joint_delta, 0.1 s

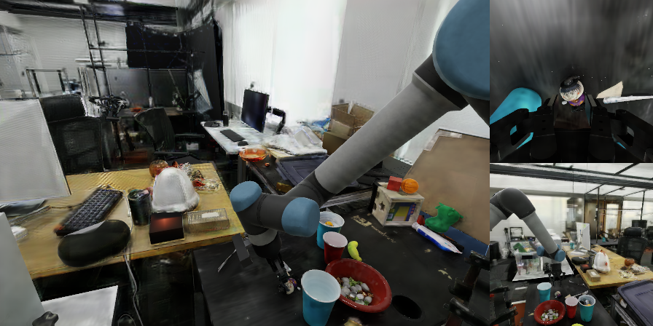R joints -169 -44 98 -131 -108 -52, 555 171 84, -15 -35 -93, 91 -41 0, 34. Camera 236 582 619, 71 -60 -37, -64 -76 2

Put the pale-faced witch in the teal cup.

R499504496506499499502
